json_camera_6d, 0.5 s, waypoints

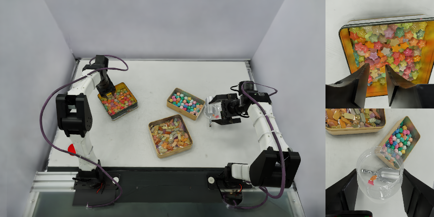R 237 14 893, -32 16 94, -14 -98 12, 73. L -289 -75 1044, -13 21 97, 86 -46 21, 26. Camera 943, 1 -52 -86
{"right": {"position": [0.237, 0.014, 0.893], "rotation": [-0.939, 0.091, -0.333, -0.138, -0.983, 0.120], "gripper": 0.073}, "left": {"position": [-0.289, -0.075, 1.044], "rotation": [-0.492, -0.862, 0.121, 0.861, -0.462, 0.213], "gripper": 0.026}}

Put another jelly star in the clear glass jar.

{"right": {"position": [0.237, 0.014, 0.893], "rotation": [-0.939, 0.091, -0.332, -0.137, -0.983, 0.119], "gripper": 0.032}, "left": {"position": [-0.288, -0.030, 1.089], "rotation": [-0.479, -0.837, 0.264, 0.872, -0.418, 0.256], "gripper": 0.027}}
